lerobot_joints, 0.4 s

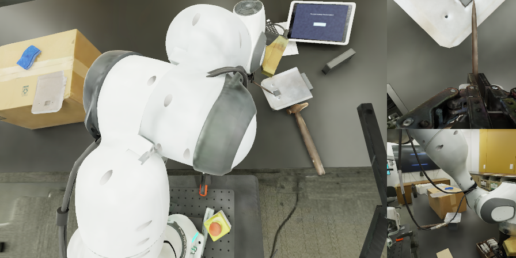R joints -28 41 4 -105 -13 146 -79, 580 -264 171, -4 -6 -100, -90 43 1, 10. Camera 147 -203 954, 28 20 -94, 3 -98 -20
{"j1.pos": -27.6, "j2.pos": 40.5, "j3.pos": 4.4, "j4.pos": -105.1, "j5.pos": -12.8, "j6.pos": 145.7, "j7.pos": -78.7, "grip.pos": 11}

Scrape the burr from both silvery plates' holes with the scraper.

{"j1.pos": -28.5, "j2.pos": 40.8, "j3.pos": 5.4, "j4.pos": -105.1, "j5.pos": -12.4, "j6.pos": 146.1, "j7.pos": -80.5, "grip.pos": 0}
